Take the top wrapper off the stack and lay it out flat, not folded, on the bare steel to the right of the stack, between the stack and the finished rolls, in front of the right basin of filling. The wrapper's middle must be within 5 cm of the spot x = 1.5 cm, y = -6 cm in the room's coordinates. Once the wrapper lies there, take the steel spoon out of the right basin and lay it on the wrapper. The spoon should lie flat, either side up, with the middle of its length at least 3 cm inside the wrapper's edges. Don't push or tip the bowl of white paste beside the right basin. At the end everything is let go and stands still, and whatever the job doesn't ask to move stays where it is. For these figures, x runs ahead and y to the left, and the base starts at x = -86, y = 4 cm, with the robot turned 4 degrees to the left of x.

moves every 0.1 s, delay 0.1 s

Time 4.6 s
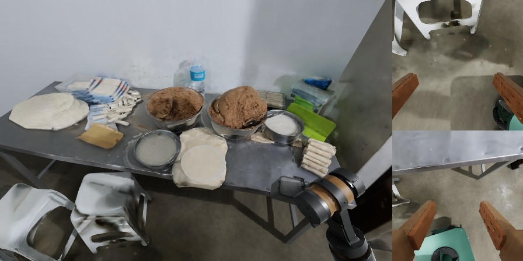C544 R570640316510593534595500470042e584632248 L394730276499592539600500501072e390635175 E500544

B519499519
B519499518
B519499518
B519499518
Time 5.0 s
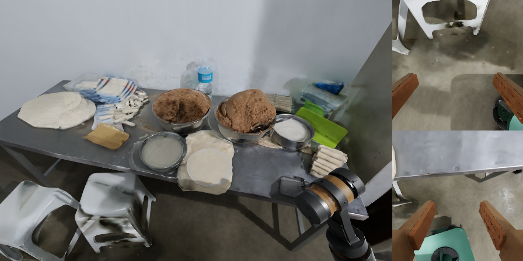C545 R572639317510593534595500470042e586632248 L395730277500592539600500500072e391635176 E500544

B519499518
B519499518
B519499518
B519499518
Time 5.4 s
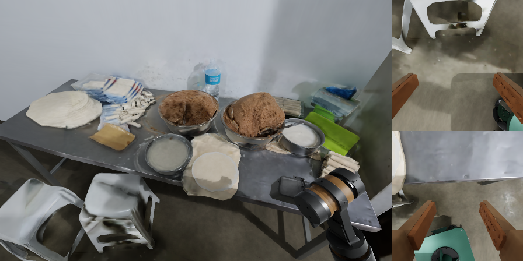C544 R571637318510593534596500471042e585630250 L395727276499592539600500502072e392633175 E500544

B519499518
B519499518
B519498518
B519498518
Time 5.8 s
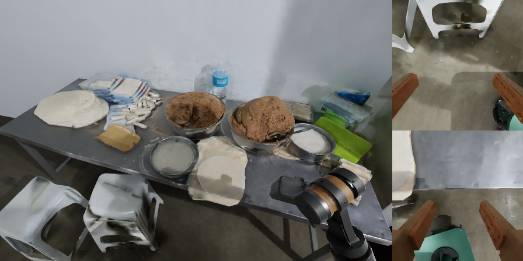C545 R572644317510593534596500471042e587637249 L396734276499592539600500501072e393639175 E500544

B520498518
B520499518
B520499518
B519499518
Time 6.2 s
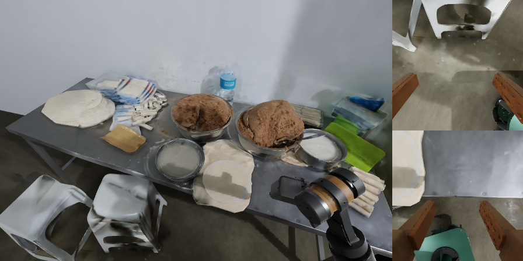C544 R572638317510593534595500470042e586631248 L396728276499592539600500501072e392634175 E500544

B519499518
B519499518
B519499518
B519499518
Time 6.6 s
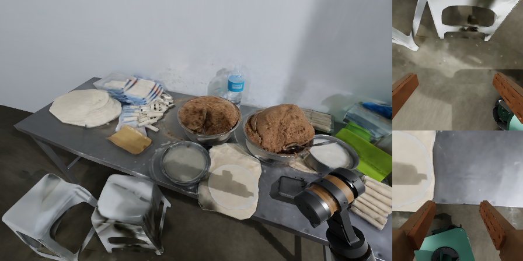C544 R570638317510593534596500471042e585630249 L394728275499592539600500502072e392633174 E500544

B519499519
B519499518
B520499518
B520499518
